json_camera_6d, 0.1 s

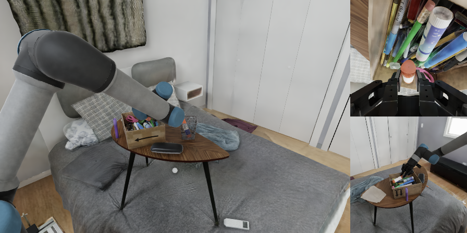R -150 -6 1090, -37 38 85, -76 40 -51, 24. Camera 586, -1 -90 -44
{"arm": {"position": [-0.150, -0.006, 1.090], "rotation": [0.538, 0.831, -0.143, -0.759, 0.403, -0.512], "gripper": 0.024}}

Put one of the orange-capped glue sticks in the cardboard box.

{"arm": {"position": [-0.151, -0.002, 1.092], "rotation": [0.535, 0.832, -0.145, -0.759, 0.398, -0.515], "gripper": 0.000}}
